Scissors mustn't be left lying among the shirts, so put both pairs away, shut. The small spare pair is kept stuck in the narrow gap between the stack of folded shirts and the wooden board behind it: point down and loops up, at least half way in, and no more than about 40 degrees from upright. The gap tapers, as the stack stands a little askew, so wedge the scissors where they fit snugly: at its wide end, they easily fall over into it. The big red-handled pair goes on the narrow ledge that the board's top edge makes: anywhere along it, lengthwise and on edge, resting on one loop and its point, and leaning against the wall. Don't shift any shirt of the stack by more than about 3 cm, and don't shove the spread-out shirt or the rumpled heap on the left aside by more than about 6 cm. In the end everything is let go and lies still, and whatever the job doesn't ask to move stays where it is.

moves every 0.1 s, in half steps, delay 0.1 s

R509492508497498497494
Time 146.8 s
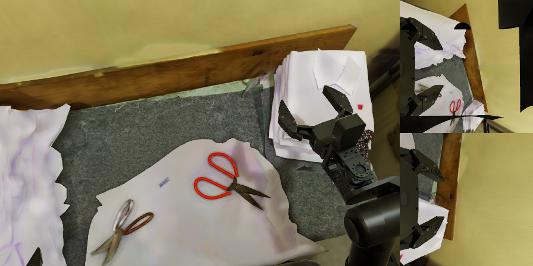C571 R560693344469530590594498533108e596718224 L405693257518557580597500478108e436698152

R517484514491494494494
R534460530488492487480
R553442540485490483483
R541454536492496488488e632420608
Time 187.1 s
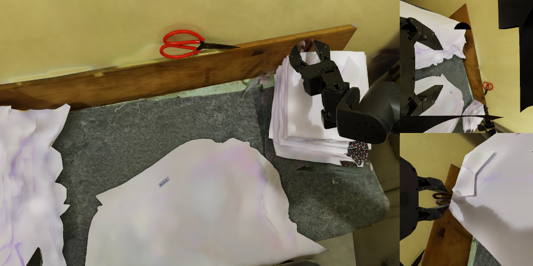C571 R573711384499548588405526484045e636648276 L405693257518557580597500478108e436698152

R490506498
R490504500
R490506500498502500490
R492504500
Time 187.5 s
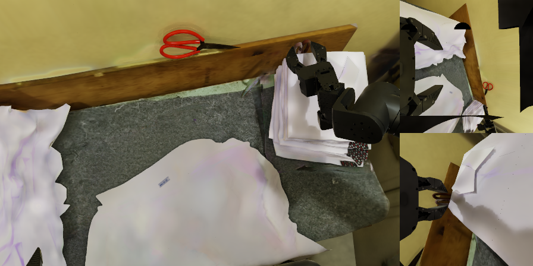C571 R571712384500549587405526485045e635648277 L405693257518557580597500478108e436698152

R496502501
hold
hold
hold
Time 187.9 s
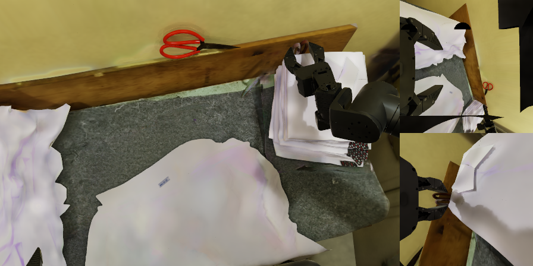C571 R570713384500549587405526485045e634648278 L405693257518557580597500478108e436698152

hold
hold
hold
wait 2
R500498502500500500519
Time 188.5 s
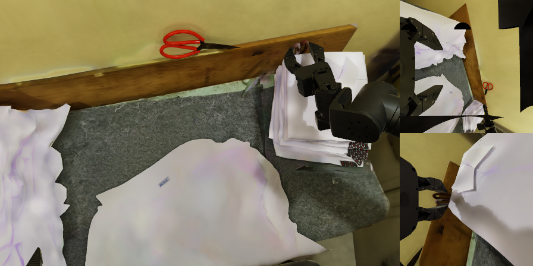C571 R570713384500549587405526485045e634648278 L405693257518557580597500478108e436698152

R499498504500500500519
R499498504500500500516
R498500500500500500507
hold
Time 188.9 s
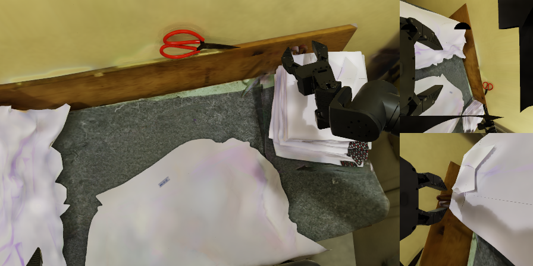C571 R570712385500549587405526486061e634648278 L405693257518557580597500478108e436698152

hold
hold
hold
hold
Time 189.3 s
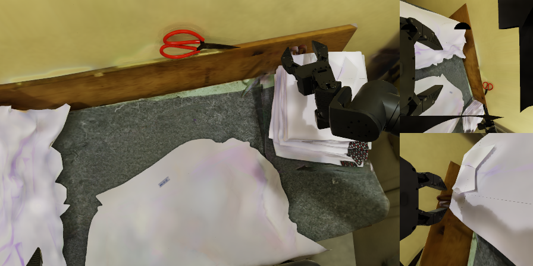C571 R570712385500549587405526486062e634648278 L405693257518557580597500478108e436698152

hold
hold
hold
hold
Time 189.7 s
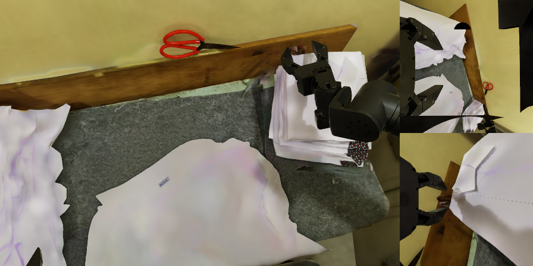C571 R570712384500549587405526486062e634648278 L405693257518557580597500478108e436698152

hold
hold
hold
hold
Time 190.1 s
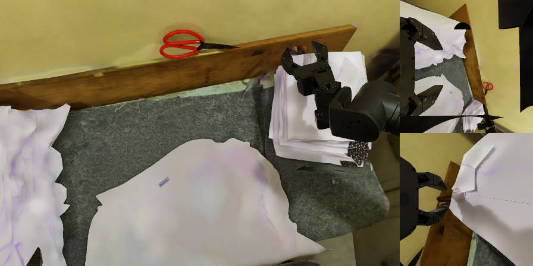C571 R570712384500549587405526486062e634648278 L405693257518557580597500478108e436698152

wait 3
R501502504500500500509
R500502508500500500509
R500504510500500500515
R500504510500500500510
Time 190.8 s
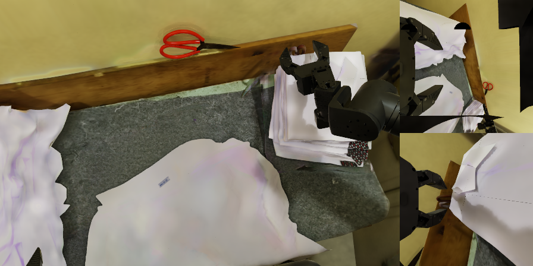C571 R570712385500549587405526485070e633648278 L405693257518557580597500478108e436698152

R501502506500500500506
hold
hold
hold
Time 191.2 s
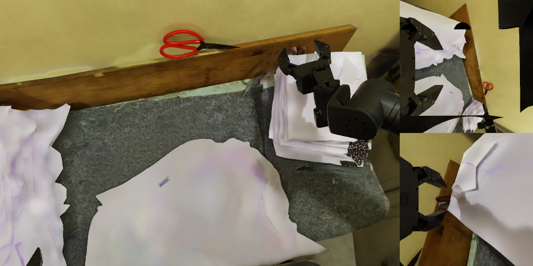C571 R570713386500549587405526485078e633648279 L405693257518557580597500478108e436698152

hold
hold
hold
hold
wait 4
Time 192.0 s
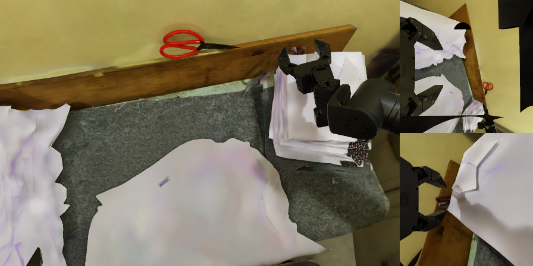C571 R570713386500549587405526485078e633648279 L405693257518557580597500478108e436698152

hold
hold
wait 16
R502496492
R501492484
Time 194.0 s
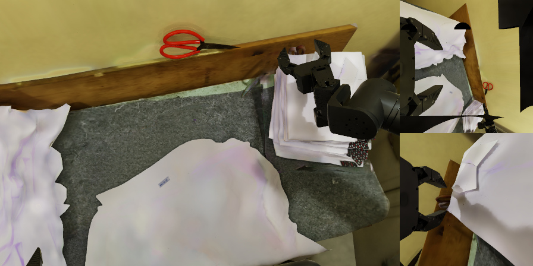C571 R570713386500549587405526485078e633648278 L405693257518557580597500478108e436698152

R503480468
R501470457
R500454445
R502442435
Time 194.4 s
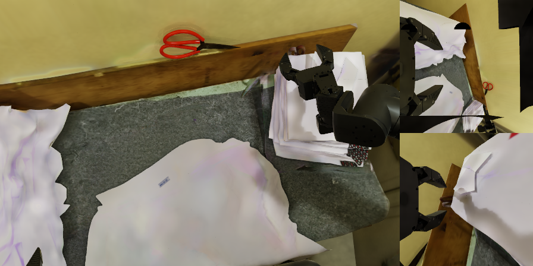C571 R570709379500550587405526485078e637647275 L405693257518557580597500478108e436698152

R500432433
R500430433
R499444449
R499458465
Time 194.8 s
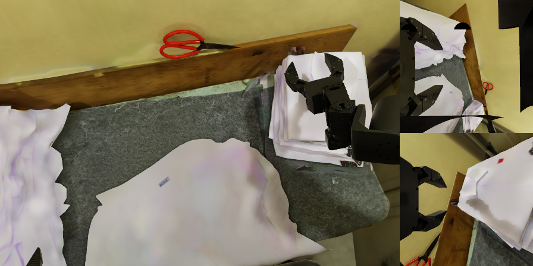C571 R570697365500550587405526485078e642644268 L405693257518557580597500478108e436698152

R502478482
R501490494
hold
hold
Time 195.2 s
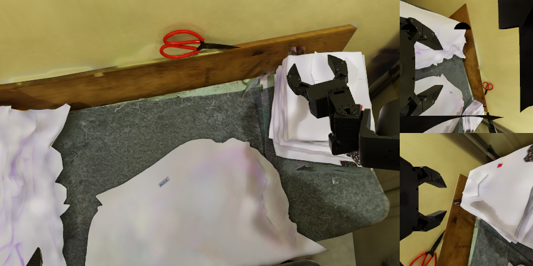C571 R570693362500549587405526485078e644643266 L405693257518557580597500478108e436698152

hold
hold
hold
hold
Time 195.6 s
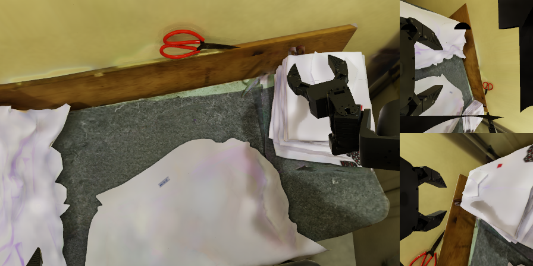C571 R570693362500549587405526485078e644643266 L405693257518557580597500478108e436698152

hold
hold
hold
hold
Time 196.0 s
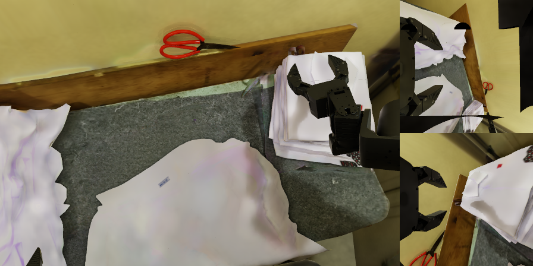C571 R570693362500549587405526485078e644643266 L405693257518557580597500478108e436698152

hold
hold
hold
hold
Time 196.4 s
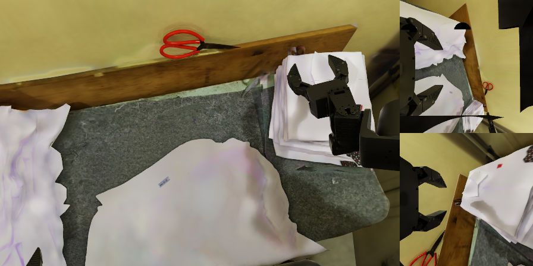C571 R570693362500549587405526485078e644643266 L405693257518557580597500478108e436698152

done
